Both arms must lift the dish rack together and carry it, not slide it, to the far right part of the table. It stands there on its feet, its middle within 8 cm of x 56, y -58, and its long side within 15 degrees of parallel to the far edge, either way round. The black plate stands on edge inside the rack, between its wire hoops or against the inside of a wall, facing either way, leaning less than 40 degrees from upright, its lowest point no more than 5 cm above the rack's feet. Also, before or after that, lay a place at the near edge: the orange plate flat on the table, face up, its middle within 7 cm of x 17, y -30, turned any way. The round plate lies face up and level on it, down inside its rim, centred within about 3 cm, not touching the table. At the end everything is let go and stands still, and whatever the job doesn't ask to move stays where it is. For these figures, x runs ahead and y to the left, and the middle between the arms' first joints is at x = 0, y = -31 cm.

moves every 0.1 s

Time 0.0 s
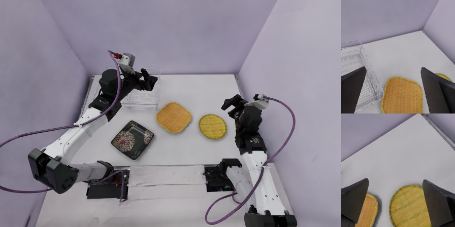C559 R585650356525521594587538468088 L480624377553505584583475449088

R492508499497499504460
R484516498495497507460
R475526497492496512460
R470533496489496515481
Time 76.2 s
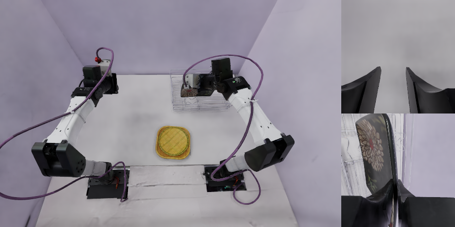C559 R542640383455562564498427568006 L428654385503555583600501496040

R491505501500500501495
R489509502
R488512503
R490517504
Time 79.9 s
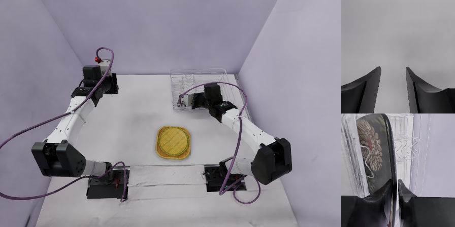C559 R539662380453553571500420560022 L428654385503555583600501496040

R500501500499500500526
R501514496494500498500
R501520495492500497500
R502521495492500496500
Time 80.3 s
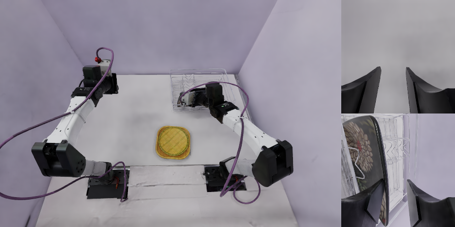C559 R538659381452549573502417556036 L428654385503555583600501496040

R502520495492500496500
R502514488492500497500
R503504481494500497500
R503491475496500499500
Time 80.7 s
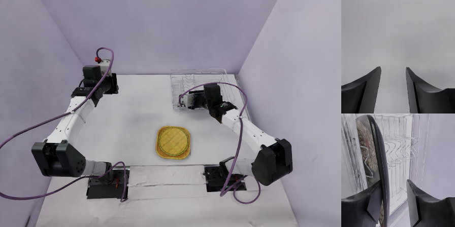C559 R538663378454555569498422562036 L428654385503555583600501496040

R503480471
R504469464
R504463459
R504471470
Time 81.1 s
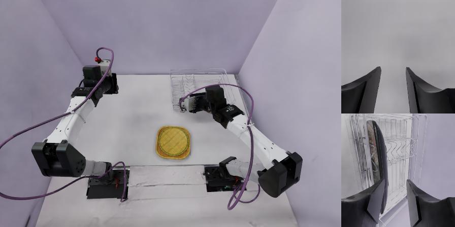C559 R537654368452554569497420561036 L428654385503555583600501496040

R506484481
R507501492497503499500
R506510496495503498500
R504508497496503499500
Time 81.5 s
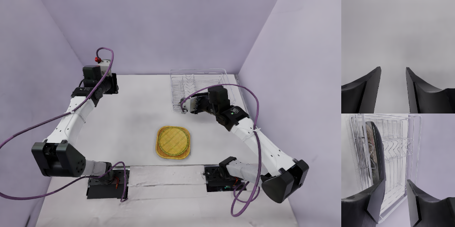C559 R538651365452553570498420560036 L428654385503555583600501496040

R503506498497502500500
R502504498
R501503499
hold
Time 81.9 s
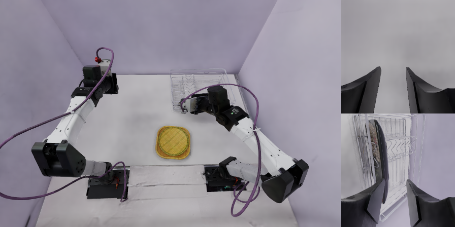C559 R539652365453555569499421562036 L428654385503555583600501496040

hold
hold
hold
hold
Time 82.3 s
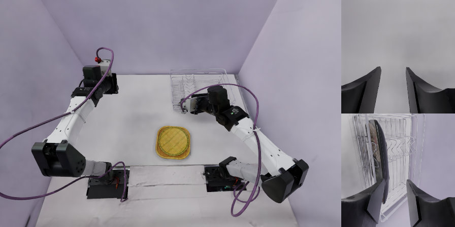C559 R539652364453555569499421562036 L428654385503555583600501496040

hold
hold
hold
hold
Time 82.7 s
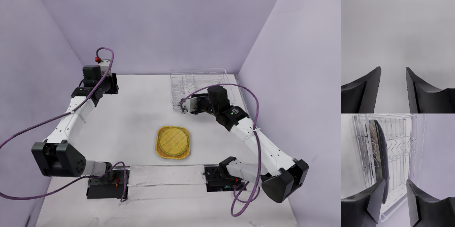C559 R539652364453555569499421562036 L428654385503555583600501496040

hold
hold
hold
hold
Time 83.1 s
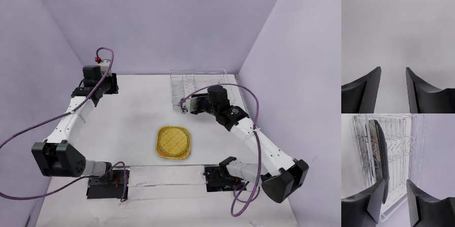C559 R539652364453555569499421562036 L428654385503555583600501496040

done
